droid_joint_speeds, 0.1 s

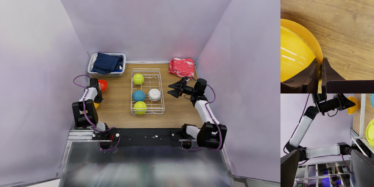R joints -9 64 39 5 -71 70, 266 -170 263, 46 88 -11, -5 -10 -99, 70. L joints 12 88 53 -39 -9 0, 267 392 52, 23 22 -95, 26 -95 -16, 5. Camera -165 49 952, 49 -1 -87, -1 -100 1

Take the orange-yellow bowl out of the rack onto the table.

[0.00, 0.05, 0.00, 0.00, 0.00, 0.06, 0.18, 0.01, 0.01, 0.02, -0.01, 0.00, 0.04, 1.00]
